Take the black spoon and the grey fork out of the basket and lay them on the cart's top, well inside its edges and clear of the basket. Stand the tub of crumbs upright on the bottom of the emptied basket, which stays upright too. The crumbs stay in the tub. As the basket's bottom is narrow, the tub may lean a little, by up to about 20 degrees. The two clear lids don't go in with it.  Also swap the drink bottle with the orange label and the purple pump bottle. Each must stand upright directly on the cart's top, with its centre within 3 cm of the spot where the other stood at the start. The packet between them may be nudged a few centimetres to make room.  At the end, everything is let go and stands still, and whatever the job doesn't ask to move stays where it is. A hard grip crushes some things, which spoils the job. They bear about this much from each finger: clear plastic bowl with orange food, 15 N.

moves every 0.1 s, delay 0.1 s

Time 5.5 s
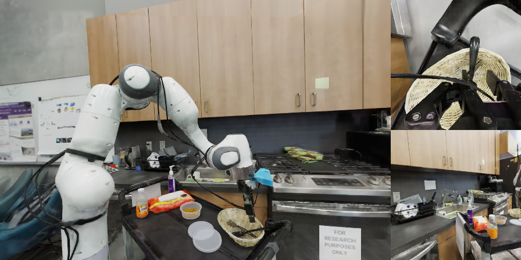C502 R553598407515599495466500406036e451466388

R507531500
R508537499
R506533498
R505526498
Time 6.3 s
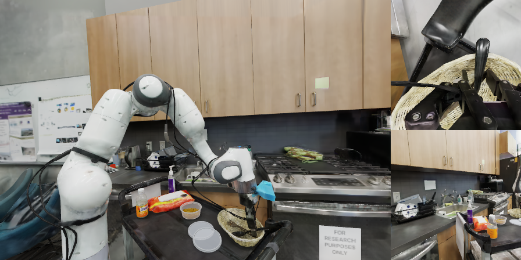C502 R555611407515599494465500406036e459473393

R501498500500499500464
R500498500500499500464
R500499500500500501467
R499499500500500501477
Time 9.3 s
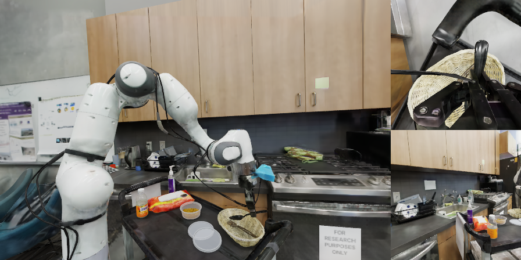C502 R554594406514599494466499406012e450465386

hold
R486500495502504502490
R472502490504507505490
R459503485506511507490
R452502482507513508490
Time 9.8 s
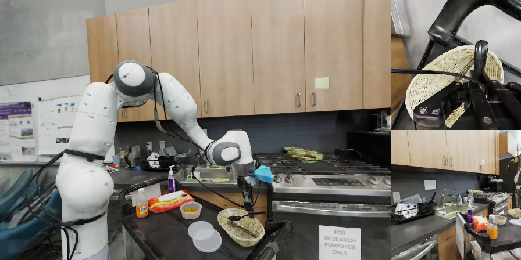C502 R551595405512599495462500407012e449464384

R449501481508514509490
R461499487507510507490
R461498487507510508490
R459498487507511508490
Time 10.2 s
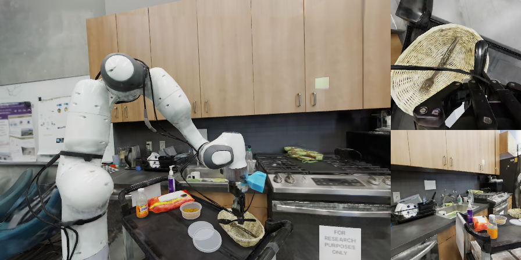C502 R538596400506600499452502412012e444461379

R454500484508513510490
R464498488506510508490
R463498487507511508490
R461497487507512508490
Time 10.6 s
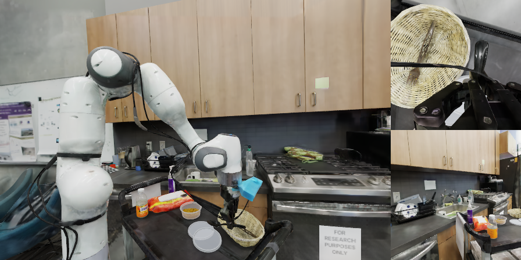C502 R527598396499600503443502418012e439458373

R455498484508513509490
R466497488507510507490
R465499488508511507490
R463502488508513508490
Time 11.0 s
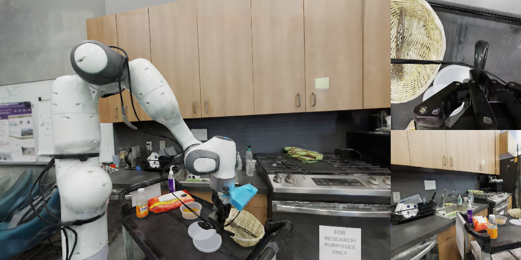C502 R516599392493599508435502424012e435457368

R462505487508514509490
R464514487507512508490
R469521488506509506490
R474525490505506504490
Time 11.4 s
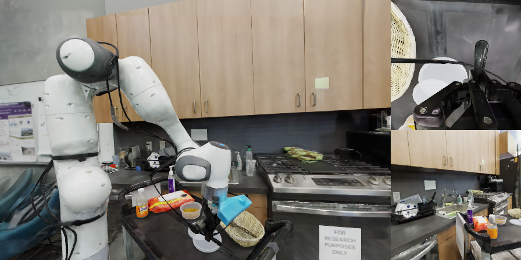C502 R505603388487598515426500432012e432456364

R486519492503504501490
R494521492
R500521494
R503523495
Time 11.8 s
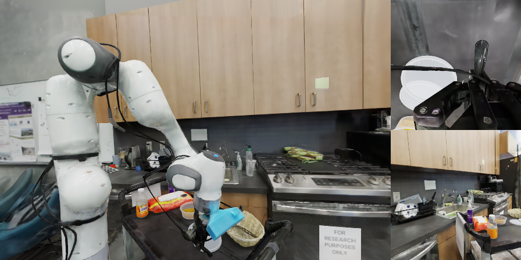C502 R498609386485597519423500436012e433456365

R504522496
R505520496
R506517497
R507515498
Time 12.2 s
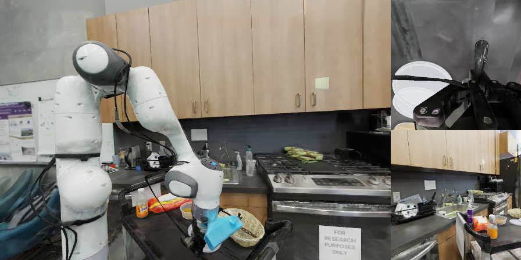C502 R496613386485597519423501437012e437457369

R508513499
R509513499
R509512499
R510509499
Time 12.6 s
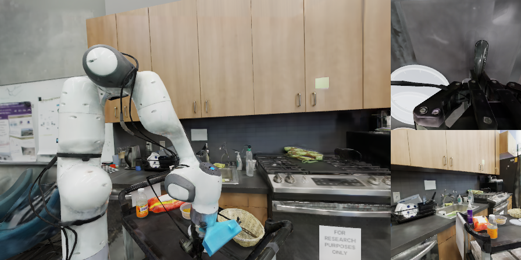C502 R495617385485597519423500437012e440459372

R511507499
R512504500
R513503501
R513502501
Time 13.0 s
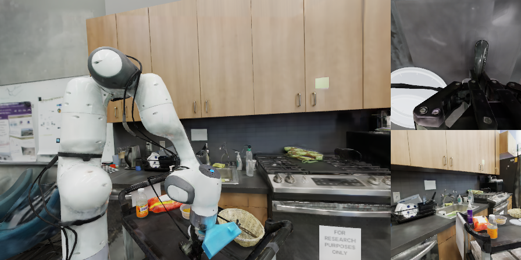C502 R495619385484597518423500436012e442459374

R512502501
R510502500
R507502499
R503502498
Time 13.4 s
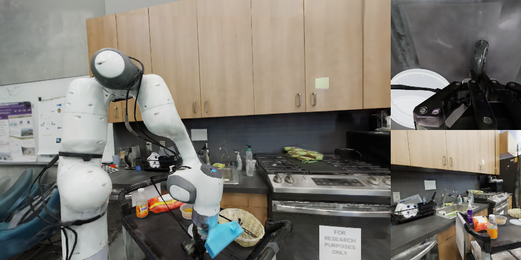C502 R497619385486597519423501436012e443460375

R501501498
hold
hold
R499498501
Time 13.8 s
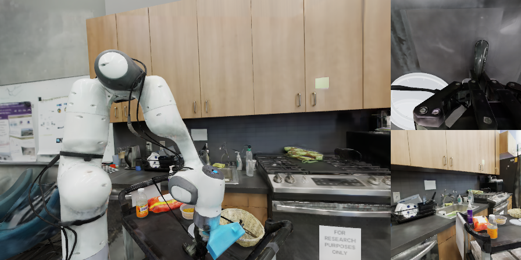C502 R498620385486597518423501436012e444460376

R499498502
R499498502
R499498502
R499498502
R499498502
R499498502
R499498502
R499498501
R499498501
hold
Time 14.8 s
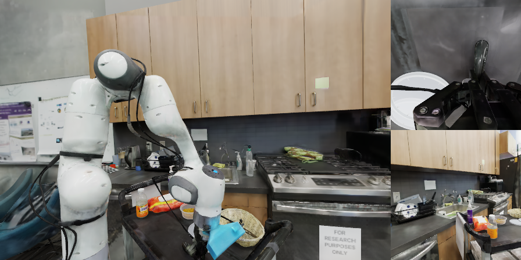C502 R498619385486597519423501436012e444460376

hold
R499500499
R498501498
R498501498
R498501498500500501516
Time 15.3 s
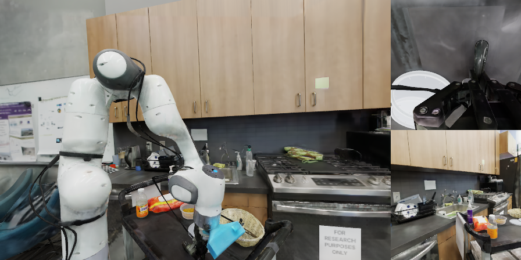C502 R498619385486597519423501436012e444460376

R498501499500500501516
R499501499500500500516
R500500499500500500507
hold
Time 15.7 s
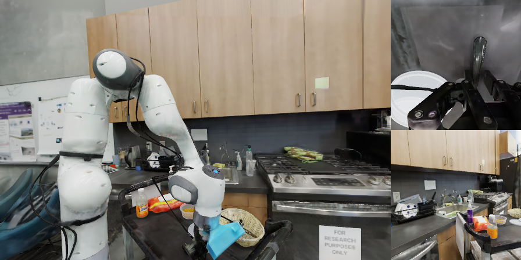C502 R498619385485597519423501436028e444460375

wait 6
R502487501499500499500
R505473502498501499500
R510454508496503497500
R513438515497506496500
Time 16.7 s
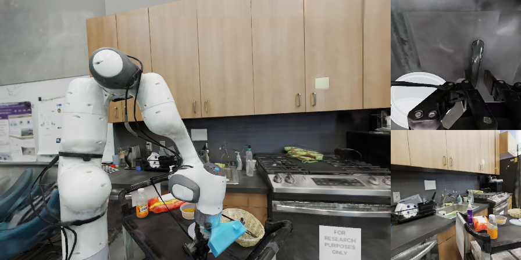C502 R499617383485598516424499435028e441459373

R524438526497507495500
R533443533497508494500
R539462533496507495513
R543481533495506497513
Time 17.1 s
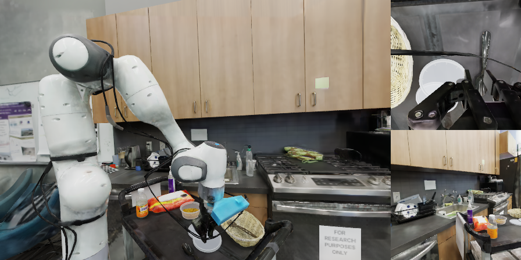C502 R506600389491599513420501440029e430456362

R543496531494505499511
R544506531493504500500
R546512533493504500500
R546514535493504500500
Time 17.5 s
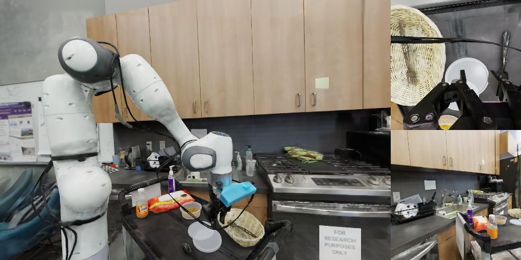C502 R518595396496599511417503444041e432456366

R547515537494504500500
R547514537494504500500
R544514536495504500500
R534513530496503500500
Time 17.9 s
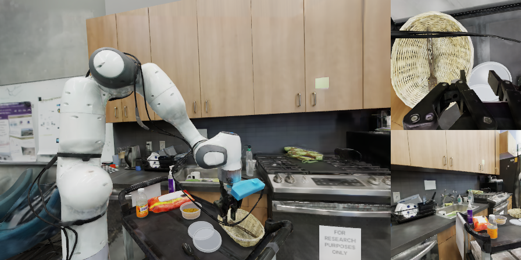C502 R530596403498600506415502447041e441459376

R529512528496503500500
R524511526497502500500
R522510526497502500500
R519510525498502501500
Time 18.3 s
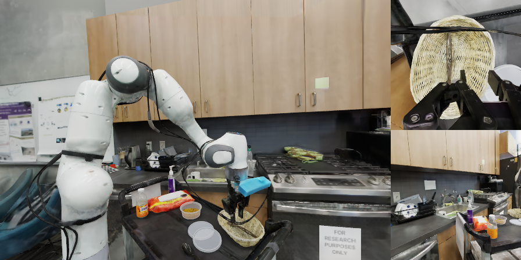C502 R538597408500600503414501449041e446462382

R516510524
R513510522498502501500
R512510521
R510510521
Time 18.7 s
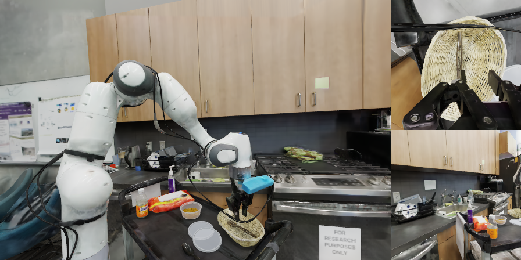C502 R542598410500600502414501450041e449464385

R510510521
R509510521
R506510519
R504510517
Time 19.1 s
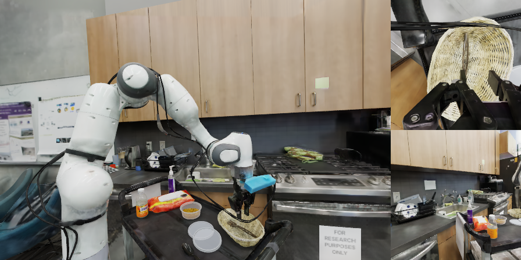C502 R545598412500600501413501450041e451466387

R502509516
R501509516
R500508516
R500508516
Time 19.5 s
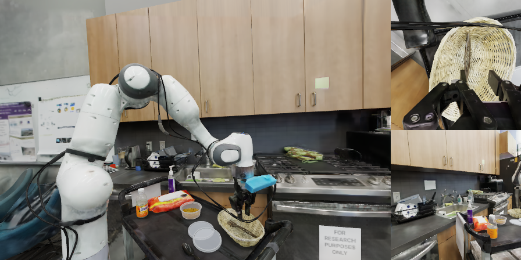C502 R546598412500600501413501450041e451466388

R500508513
R501506509
R501504504
hold
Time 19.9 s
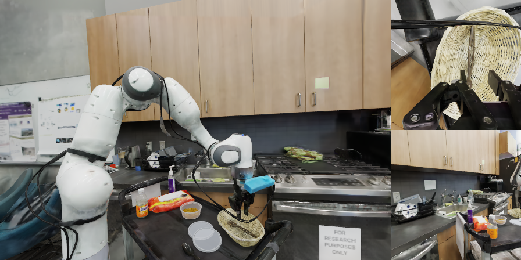C502 R546600416499600501413500450041e453468389

hold
R500497499
R499497498
R499498498
R499498498
R498498498
R498498498
R498498499
R498498499
R498499499
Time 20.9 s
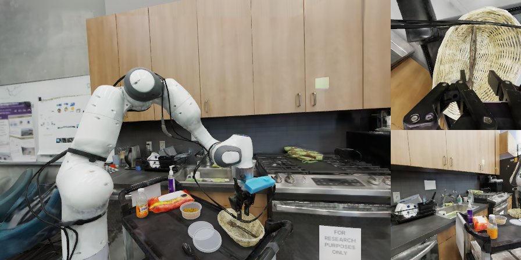C502 R546600416499600500413499451041e453468390

R498499499
R498500499
R498501499
R498501499
hold
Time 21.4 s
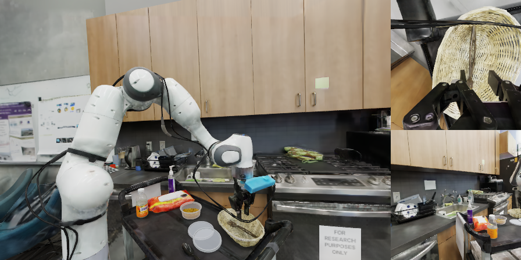C502 R546600416499600501413499451041e453468390

hold
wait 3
R502514501499498498500
R503528502499497498500
R504542502499496498500
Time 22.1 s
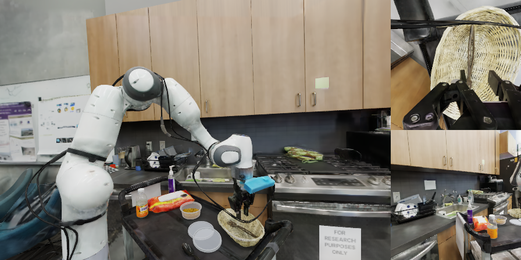C502 R545601416499600501413499451041e453468390

R505553502499496498500
R506549501499498498500
R506542500
R506527501
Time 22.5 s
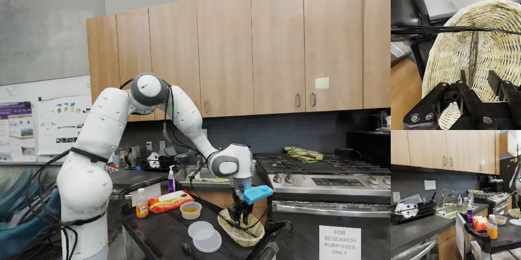C502 R544610416500600500414500448041e457471393

R507515502
R508508503
R508505503
R507505503501499499460
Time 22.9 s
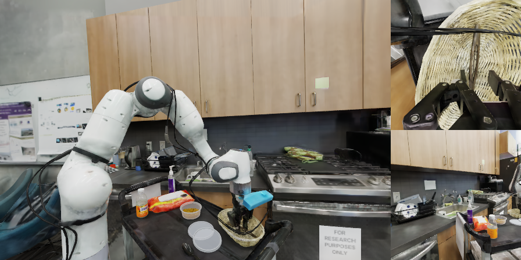C502 R544616415500600499414500448041e459474395

R507505503501499500460
R505505502500499500462
R504504502500500500472
R502503501500500500483
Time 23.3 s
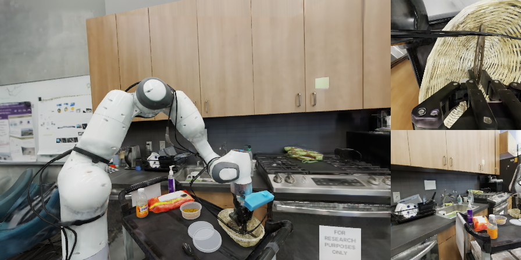C502 R545617416501600500415501448014e460475395

R501502501500500500489
R500502500500500500489
R500502500499500500489
R499502500
R499502500
R499502500
R499502499
R497493499
R495485498
R495471498
R494457498
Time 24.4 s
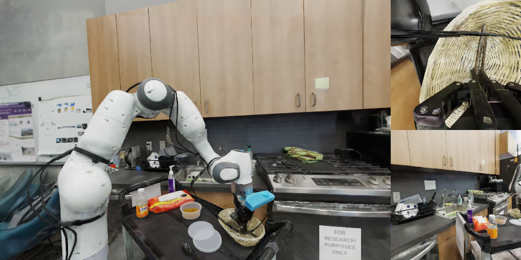C502 R546616417501600500415501447011e460475395

R492443497
R490433497
R489446496
R487463496
